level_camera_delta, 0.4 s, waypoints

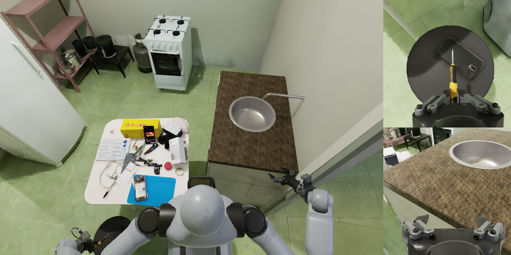R 463 1100 441, -31 60 74, 92 1 38, 90. L -654 1461 94, 12 98 14, 76 0 -65, 12. Camera 1328, -2 82 57, 100 3 0

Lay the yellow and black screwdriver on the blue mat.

L573370521499540499488
